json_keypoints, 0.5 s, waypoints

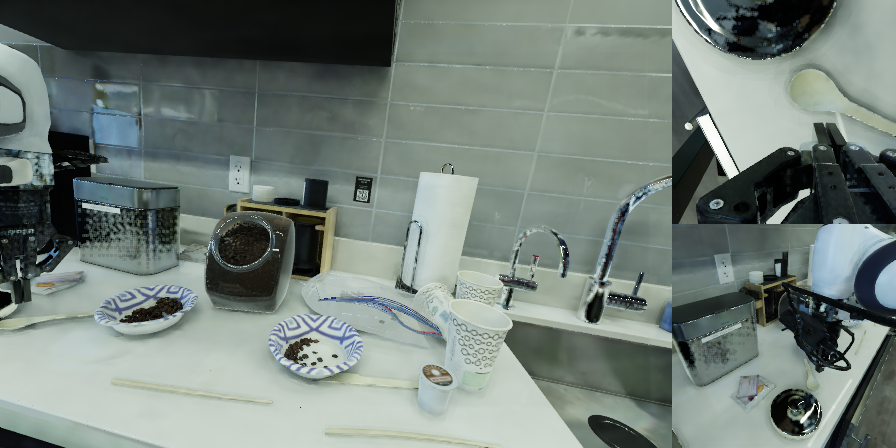R 340 316 65, -2 -1 -100, 100 3 -2, 5. Camera 267 -280 301, 84 51 -18, 54 -84 11
{"arm": {"points": [342.5, 317.8, 184.9, 327.7, 316.0, 65.2, 353.1, 316.8, 64.8]}}

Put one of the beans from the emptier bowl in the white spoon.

{"arm": {"points": [340.8, 331.5, 163.5, 329.4, 331.5, 43.6, 349.6, 332.1, 43.4]}}
